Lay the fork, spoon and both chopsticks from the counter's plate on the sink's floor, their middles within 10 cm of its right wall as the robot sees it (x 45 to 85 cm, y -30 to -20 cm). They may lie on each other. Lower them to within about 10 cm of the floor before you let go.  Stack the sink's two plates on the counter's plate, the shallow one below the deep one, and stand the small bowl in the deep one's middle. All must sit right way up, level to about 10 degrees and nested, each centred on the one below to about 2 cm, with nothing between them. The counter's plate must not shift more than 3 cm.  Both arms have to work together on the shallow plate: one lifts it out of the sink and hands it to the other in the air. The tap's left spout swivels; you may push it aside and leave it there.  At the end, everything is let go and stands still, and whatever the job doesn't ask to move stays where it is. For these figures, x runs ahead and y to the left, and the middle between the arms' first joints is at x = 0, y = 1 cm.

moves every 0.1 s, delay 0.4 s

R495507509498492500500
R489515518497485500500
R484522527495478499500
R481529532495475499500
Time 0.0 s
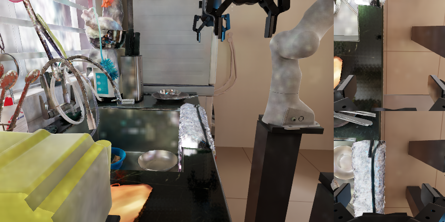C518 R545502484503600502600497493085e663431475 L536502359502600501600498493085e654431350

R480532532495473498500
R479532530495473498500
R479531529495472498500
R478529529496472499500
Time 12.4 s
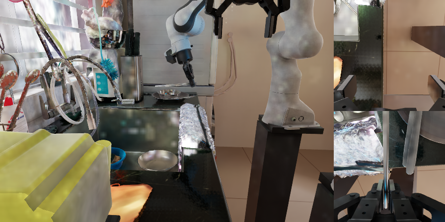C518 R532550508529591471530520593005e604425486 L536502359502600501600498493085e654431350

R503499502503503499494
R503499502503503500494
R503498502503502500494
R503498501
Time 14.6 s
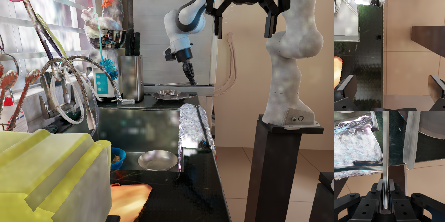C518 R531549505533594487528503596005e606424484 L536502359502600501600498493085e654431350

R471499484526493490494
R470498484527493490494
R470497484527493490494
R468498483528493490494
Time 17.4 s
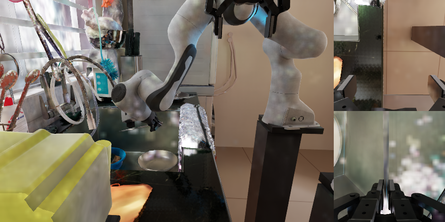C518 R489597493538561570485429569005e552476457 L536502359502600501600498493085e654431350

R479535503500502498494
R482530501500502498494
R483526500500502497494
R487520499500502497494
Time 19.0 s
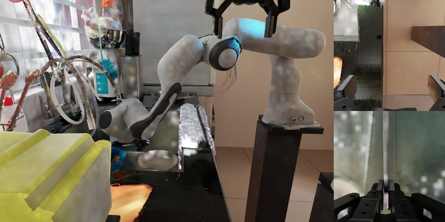C518 R475622499538561569489428569005e546511462 L536502359502600501600498493085e654431350

R501500494499500496511
R501500494499500496500
R502501494499500497500
R501501495
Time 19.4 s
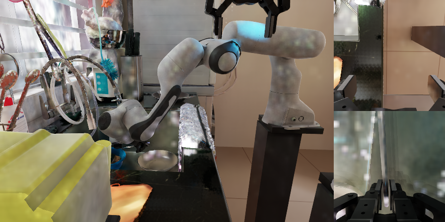C518 R474623499539561569490428569018e546513463 L536502359502600501600498493085e654431350

R499500496
R498499498
R498498498
R499498499
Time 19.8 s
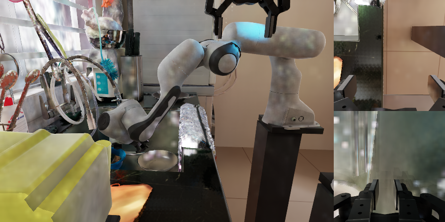C518 R475623499540561568489429570020e546515463 L536502359502600501600498493085e654431350

hold
hold
R500498502
R501499502
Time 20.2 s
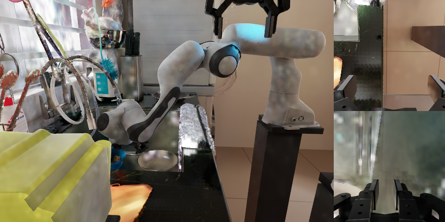C518 R474623498541561568488430570020e546516463 L536502359502600501600498493085e654431350

R501499502
hold
hold
hold
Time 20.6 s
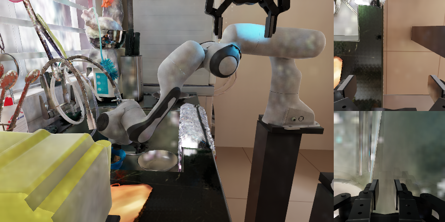C518 R474623498540561569488429570020e547516463 L536502359502600501600498493085e654431350

hold
R512480496
R523459492498499500500
R531439488497499500500
R538423485496499501500
R534437488496499501500
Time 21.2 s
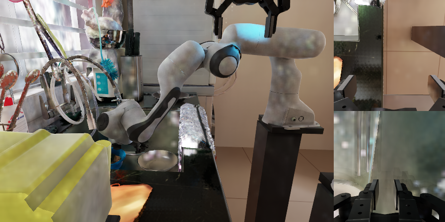C518 R475623498541560569488429569020e546512462 L536502359502600501600498493085e654431350

R543439490496499501500
R547443491496498501500
R548439490496498502517
R546430488497497503517
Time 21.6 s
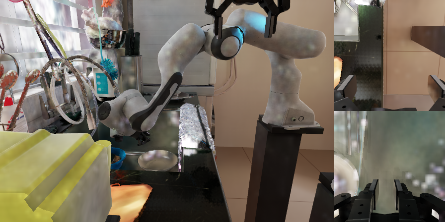C518 R478606494540562567487431571020e547494459 L536502359502600501600498493085e654431350

R542424489498499504513
R539421491499500505505
R537420496502503506500
R536419500504505506500
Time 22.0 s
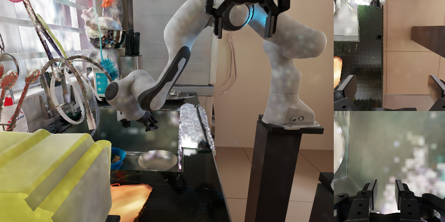C518 R490590493542563565485434573032e554472459 L536502359502600501600498493085e654431350

R541425509508507506500
R545432517511508506500
R546459525512506505500
R545484530512504504500
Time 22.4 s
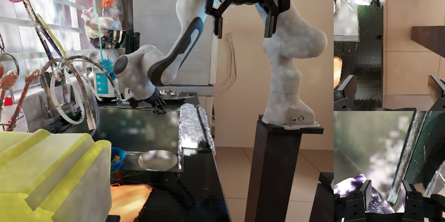C518 R499568491543564563490434574037e565453460 L536502359502600501600498493085e654431350

R541502531512503503500
R531508524510501503500
R522512519508499504500
R514512515506498505500
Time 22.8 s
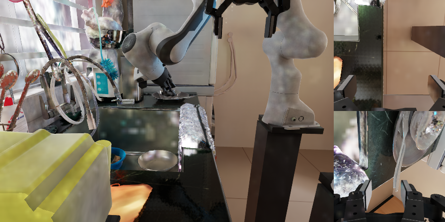C518 R511552496548560564498428569037e574442463 L536502359502600501600498493085e654431350

R510510514505498505500
R508508513505498505500
R505507511504497505500
R503506509504497505500
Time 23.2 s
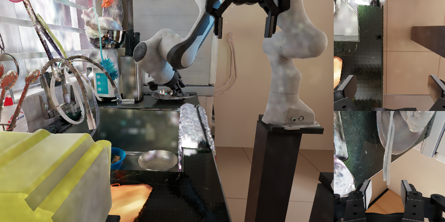C518 R521556503551554567499422563037e576440465 L536502359502600501600498493085e654431350

R501506508503497505500
R500505507503497505500
R499505507503497505500
R499506507503497505500
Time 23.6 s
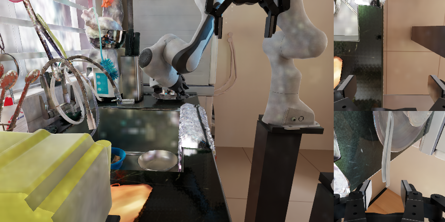C518 R525559506552551569499420560037e576440465 L536502359502600501600498493085e654431350

R498505506502497505500
R496503505502497504500
R494502503502497504500
R493501503502497504500
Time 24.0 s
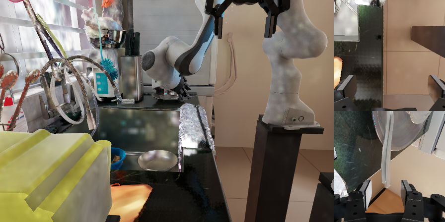C518 R527560507551550569500419559037e576440465 L536502359502600501600498493085e654431350

R493501502502497504500
R493501502502497504500
R494501501501497504500
R497501500500498503500
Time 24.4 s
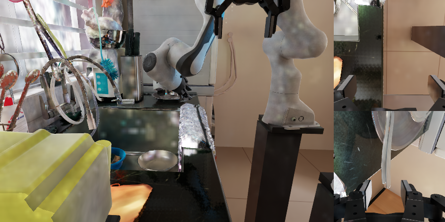C518 R528561508552550569500419559037e576440465 L536502359502600501600498493085e654431350

hold
hold
hold
hold
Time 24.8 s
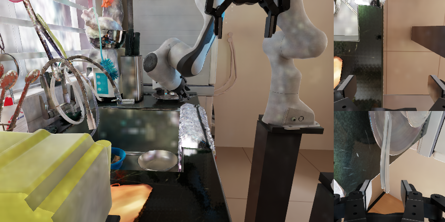C518 R526561509548551572501418557037e576440465 L536502359502600501600498493085e654431350

hold
hold
hold
hold
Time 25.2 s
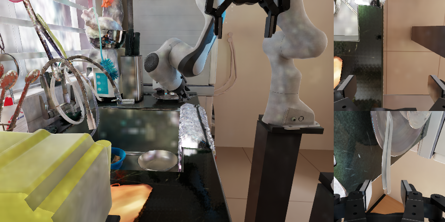C518 R526561508547551572501418557037e576439465 L536502359502600501600498493085e654431350

hold
hold
hold
hold
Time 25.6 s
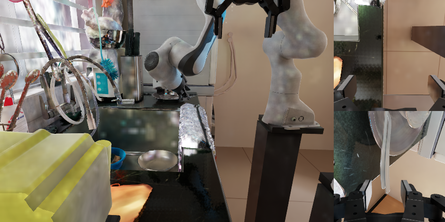C518 R526561508547552571502418558037e577439466 L536502359502600501600498493085e654431350

hold
R502504506
R505507511
R505507511
R507508513
R507507513
R506507512
R505505509
R504504508
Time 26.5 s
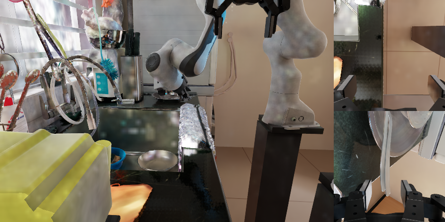C518 R528562511547552571501419558037e577439467 L536502359502600501600498493085e654431350

R503504508
R503504509
R503504508
R503504508
